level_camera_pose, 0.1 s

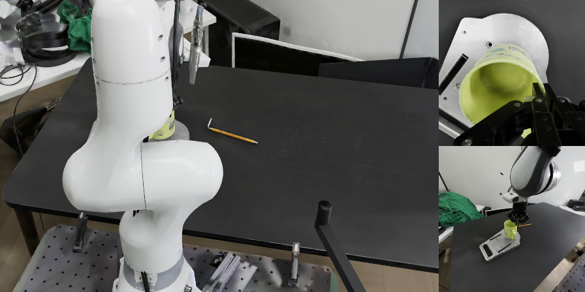R -139 910 1118, -2 100 2, 60 3 -80, 6. Camera 1045, 0 68 74, 100 0 0
R465727529498600502560503420006

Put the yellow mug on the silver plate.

R463731532500600500576500435000
